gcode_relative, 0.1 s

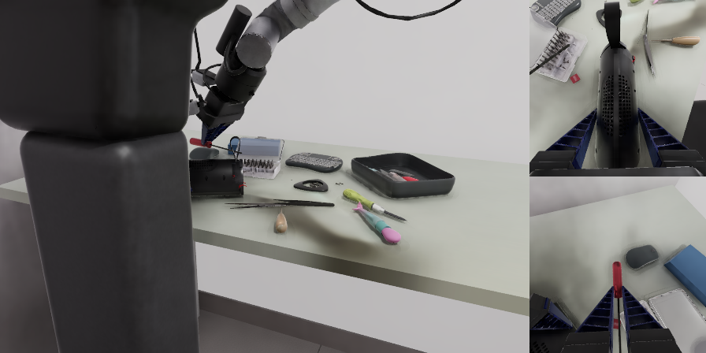R 357 92 76, 18 63 -76, 96 -28 0, 16. L 208 41 28, 30 -54 -79, -88 -48 -1, 73. Camera -441 -407 300, 87 38 -32, 40 -92 0

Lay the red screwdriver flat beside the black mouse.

T1 G91 G1 X-2.8 Y17.1 Z-3.0 A0.0 B0.5 C1.1 S0.0
T2 G91 G1 X0.0 Y0.0 Z0.0 A0.0 B0.0 C0.0 S32.8
